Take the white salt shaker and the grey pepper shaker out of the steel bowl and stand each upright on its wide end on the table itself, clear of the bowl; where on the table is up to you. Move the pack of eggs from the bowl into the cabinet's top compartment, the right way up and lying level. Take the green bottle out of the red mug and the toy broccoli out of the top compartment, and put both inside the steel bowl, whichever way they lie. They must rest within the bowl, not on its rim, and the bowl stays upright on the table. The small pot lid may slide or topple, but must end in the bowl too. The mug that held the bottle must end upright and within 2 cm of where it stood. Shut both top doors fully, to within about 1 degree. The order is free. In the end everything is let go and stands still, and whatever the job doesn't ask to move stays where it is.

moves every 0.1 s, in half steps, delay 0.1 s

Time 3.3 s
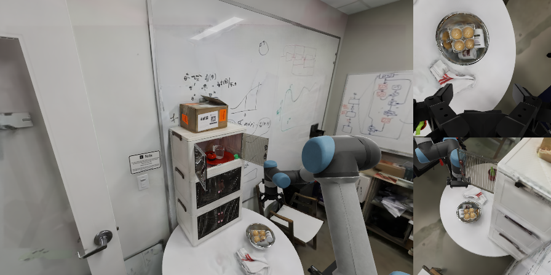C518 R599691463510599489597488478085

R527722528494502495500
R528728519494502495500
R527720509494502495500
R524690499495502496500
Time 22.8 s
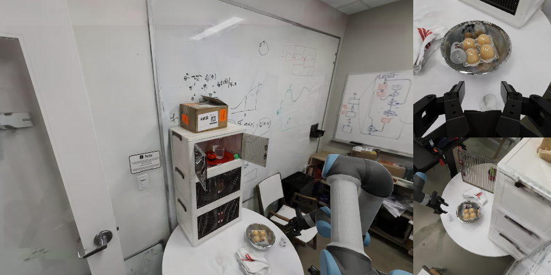C518 R629738467438575524534497594052

R445460497480488439500
R443458499480488439500
R443458499480488439500
R456468499486492453500
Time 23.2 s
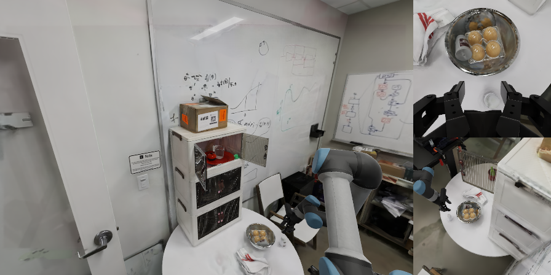C518 R622733467458590514528498596052

R470476501491494469500
R484486502495498481500
R492492503498498491500
R495496504
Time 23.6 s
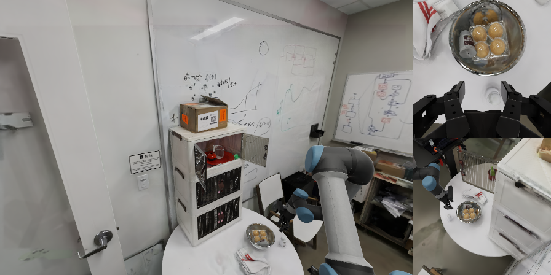C518 R618730466472596509525498597052

R498498504
R498498504
hold
hold
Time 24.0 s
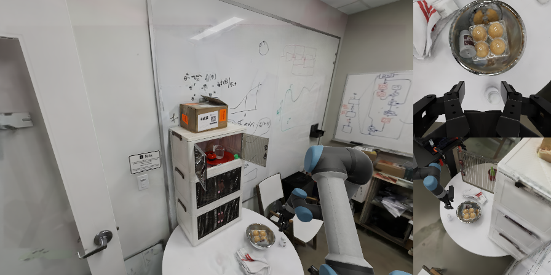C518 R618729466474596508524498597052

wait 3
R497506500498500497500
R489522499491500492500
R476546496478500482500
R459570494465498469500
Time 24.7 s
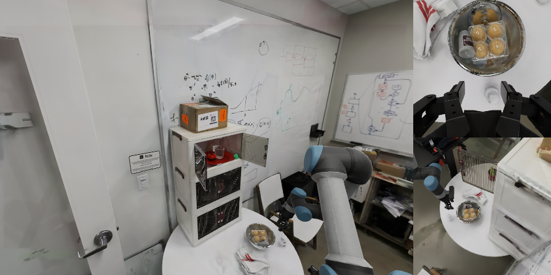C518 R617730467475597507524499597052

R443592489454496454500
R429602484448494439500
R417602481447490425500
R408592480450484413500
